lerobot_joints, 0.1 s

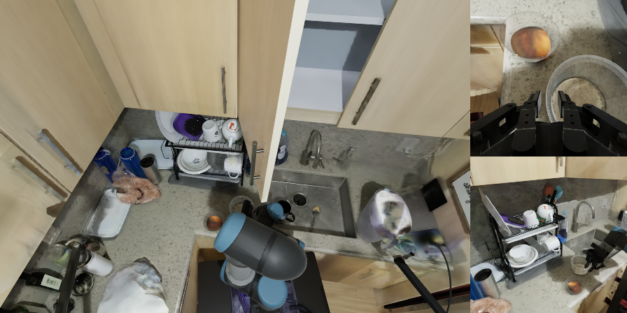R joints -205 -89 154 -150 -56 -108, 351 137 73, 18 53 -83, 98 -17 10, 25. Camera -156 133 1300, 60 4 -80, 6 -100 0
{"j1.pos": -204.8, "j2.pos": -89.5, "j3.pos": 153.6, "j4.pos": -150.0, "j5.pos": -56.1, "j6.pos": -107.8, "grip.pos": 29}

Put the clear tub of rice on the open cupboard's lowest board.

{"j1.pos": -212.2, "j2.pos": -86.2, "j3.pos": 153.6, "j4.pos": -141.0, "j5.pos": -46.7, "j6.pos": -121.3, "grip.pos": 30}
